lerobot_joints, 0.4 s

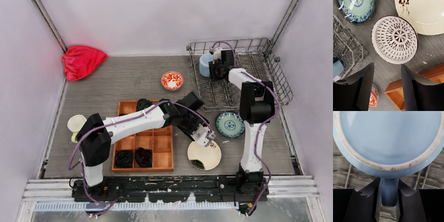R joints 3 128 94 -11 -10 -11, 562 -242 46, 67 22 -70, 32 -95 0, 16. L joints -61 108 88 -38 12 76, 233 -109 139, 8 -54 -84, -63 62 -47, 40. Camera -170 -5 965, 49 1 -87, -1 -100 -2
{"right_j1.pos": 3.3, "right_j2.pos": 128.4, "right_j3.pos": 93.6, "right_j4.pos": -11.2, "right_j5.pos": -10.0, "right_j6.pos": -10.9, "right_grip.pos": 19, "left_j1.pos": -61.1, "left_j2.pos": 107.7, "left_j3.pos": 87.9, "left_j4.pos": -38.2, "left_j5.pos": 11.5, "left_j6.pos": 75.9, "left_grip.pos": 48}

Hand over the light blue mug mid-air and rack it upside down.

{"right_j1.pos": 3.0, "right_j2.pos": 128.7, "right_j3.pos": 92.0, "right_j4.pos": -7.2, "right_j5.pos": -8.7, "right_j6.pos": -7.8, "right_grip.pos": 0, "left_j1.pos": -61.8, "left_j2.pos": 110.0, "left_j3.pos": 87.5, "left_j4.pos": -43.5, "left_j5.pos": 11.5, "left_j6.pos": 80.2, "left_grip.pos": 48}
